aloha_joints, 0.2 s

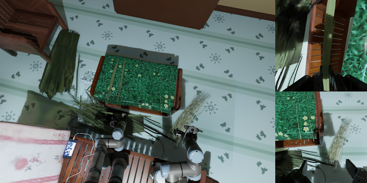R joints -72 -54 -112 -78 83 16, 372 -293 625, 46 1 -89, 1 -100 -1, 88. L joints -76 -70 -153 -12 84 -90, 404 176 348, 58 4 -82, 80 19 57, 18. Camera 238 12 1696, 30 8 -95, 24 -97 0
[-1.330, -1.216, -2.668, -0.218, 1.471, -1.565, 0.20, -1.250, -0.937, -1.947, -1.367, 1.441, 0.283, 1.00]

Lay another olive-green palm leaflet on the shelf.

[-1.358, -1.586, -2.666, 0.103, 1.498, -1.568, 0.00, -1.250, -0.937, -1.947, -1.367, 1.441, 0.283, 1.00]
